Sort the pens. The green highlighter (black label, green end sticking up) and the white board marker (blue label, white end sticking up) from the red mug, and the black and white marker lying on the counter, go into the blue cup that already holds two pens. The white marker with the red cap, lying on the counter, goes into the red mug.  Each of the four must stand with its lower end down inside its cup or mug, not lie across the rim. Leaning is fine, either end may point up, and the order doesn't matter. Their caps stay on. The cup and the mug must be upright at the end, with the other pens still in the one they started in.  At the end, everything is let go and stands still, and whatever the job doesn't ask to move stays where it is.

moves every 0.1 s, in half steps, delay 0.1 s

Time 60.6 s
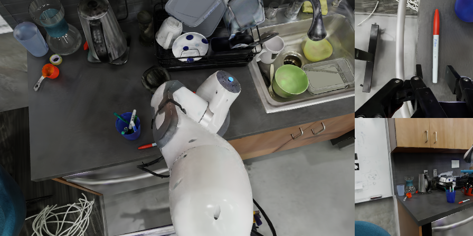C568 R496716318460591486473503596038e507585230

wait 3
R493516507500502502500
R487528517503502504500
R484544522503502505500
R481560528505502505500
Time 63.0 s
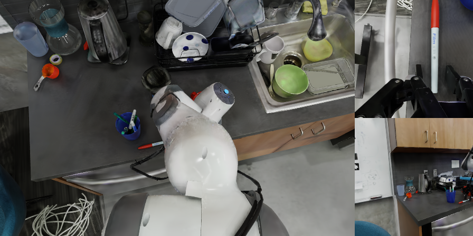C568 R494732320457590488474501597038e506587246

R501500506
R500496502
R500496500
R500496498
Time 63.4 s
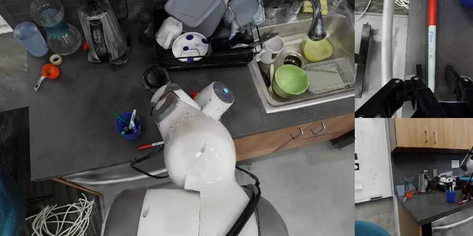C568 R494732321458590488474500597038e506588247

R499496496
R499496496
R499496496
R499496496
R499496496
R497496496
R497496496
R499496496
R499496496
R499496496
R499498496
R499498496
R499500496
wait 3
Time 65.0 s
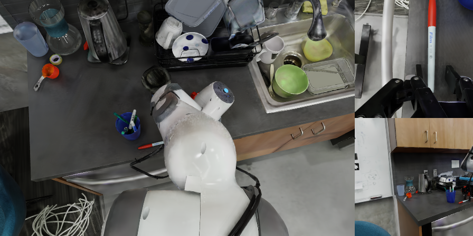C568 R494732321457590488474500597038e506588247

hold
hold
hold
R500500500500500498462
R500500500500500498462
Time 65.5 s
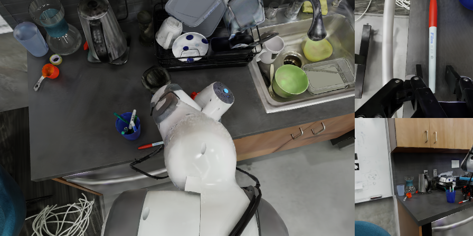C568 R494732321457590488474500597036e506588247

R502500500500500498466
R502500500500500498475
R502500500500500498485
R502500500500500498493
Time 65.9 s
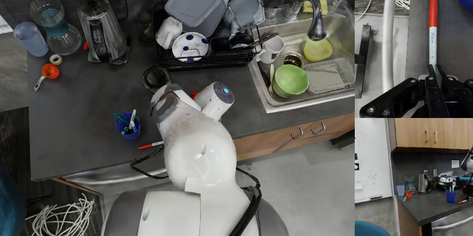C568 R494732321457590488474500597008e506588247

R502500500500500498493
R502500500500500498493
hold
hold
hold
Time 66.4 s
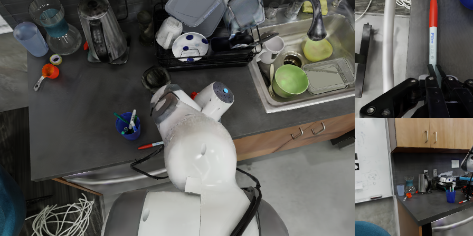C568 R494732321458590488474500596008e506588246

hold
R500484502
R500468502
R511444504502500498493
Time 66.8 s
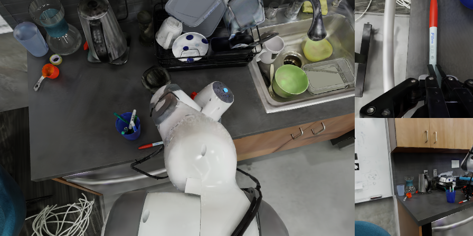C568 R494731321458590488474501597008e506587245

R521426504503498495493
R552408516508496490493
R579396528513494485493
R594388552518490478493
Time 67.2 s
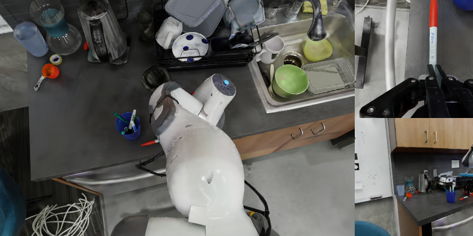C568 R498722323464593490472499596008e506586237

R599384571521488473493
R587386592522486469493
R575390605522486467493
R563396618520484467493
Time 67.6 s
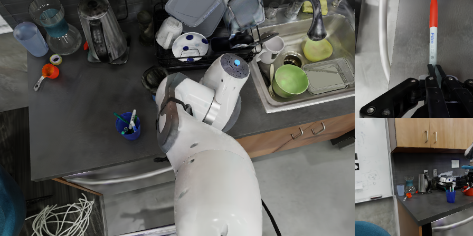C568 R511707331477597500467492594008e507585228

R555402626518484468493
R550412624516486470493
R550424622513488473493
R548446602506492480493
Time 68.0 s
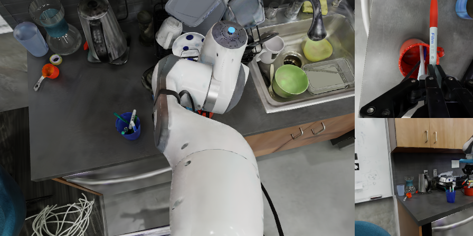C568 R521687349496599513457486589008e506585227

R545464587503494487493
R533488561498496492493
R521504541495496497493
R512512526493496497493
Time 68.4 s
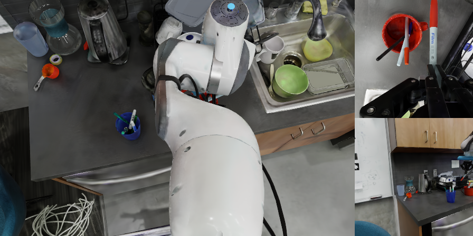C568 R526679359502598519455484588008e506585231

R508516519492496500493
R505514515492496500493
R505514515494496499493
R505512515494496499493
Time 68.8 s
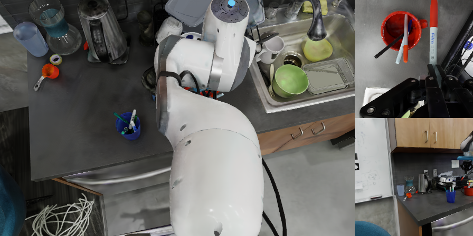C568 R527680360503598517455486588008e506585233

R502510512
R501504506
R500500502
hold
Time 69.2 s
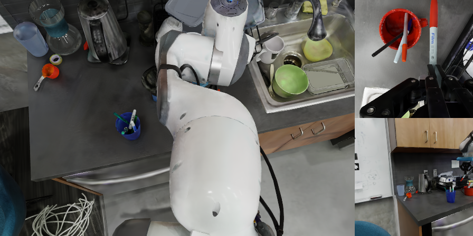C568 R527682362503599515454488588008e506586237

R499496496
R497498496
R497498495
R497498495
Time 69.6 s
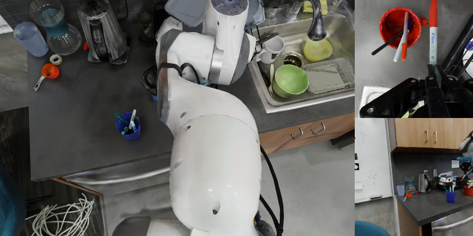C568 R528681362503599515453488588008e506586237

R497498495
R497498495
R497498495
R497498495
R497498495
R497500495
R497502496
R497504496
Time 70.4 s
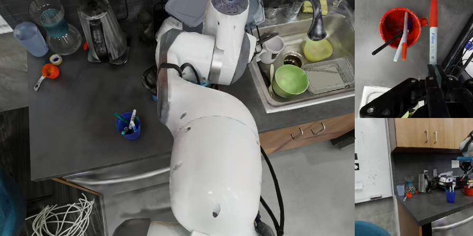C568 R528681362503599515453488588008e506586237

R498504498
hold
hold
hold
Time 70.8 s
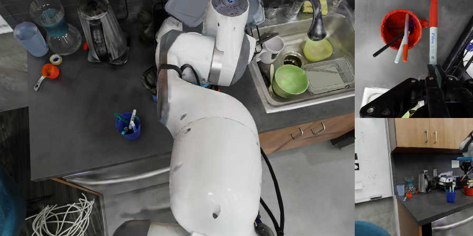C568 R527681361503599515453488588008e506586236

hold
R513488503504500491493
R527478503506502480493
R545468501511504463493
R557464498515508452493
R560470496515510446493
R560476494517510445493
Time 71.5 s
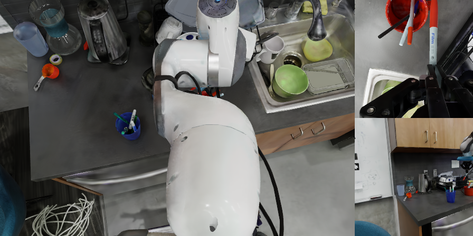C568 R533677362519596519451493587008e505585234

R558490492516508450493
R555500491515508456493
R545512491513506467493
R537520490513506473493
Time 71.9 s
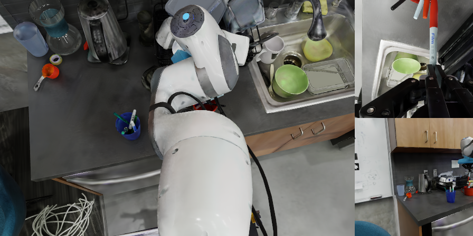C568 R541675360541588523452499588008e504585230

R523526491509504484493
R511530492508504490493
R497534495507504494493
R487540495507502496493
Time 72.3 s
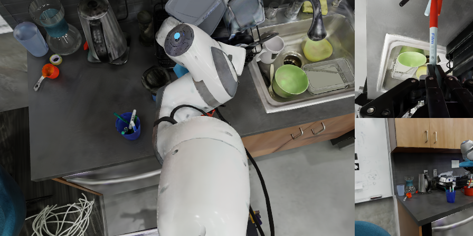C568 R544680358550583525453502589008e503585230

R481546496505502497493
R479550496505502497493
R477552497505502497493
R478556501
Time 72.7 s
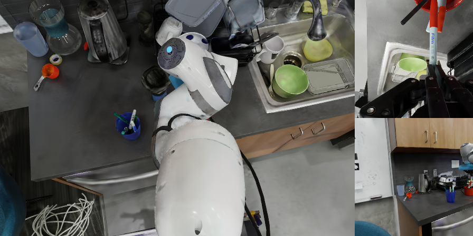C568 R541687355550583525454501589008e502585230

R478558501
R478558503
R478556504
R480552504
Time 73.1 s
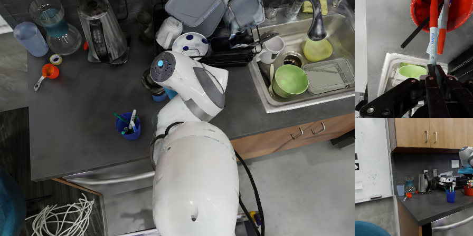C568 R537695353551582525454502589008e502585232

R483546508
R486542509
R490534510
R492528512
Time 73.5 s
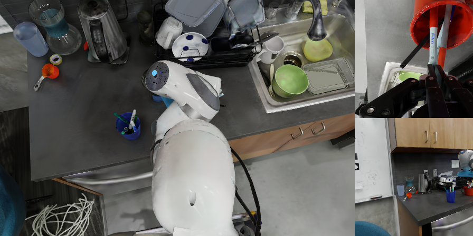C568 R534701351551582525454502589008e502586235

R495520513
R499512515
R499508516
R501506516
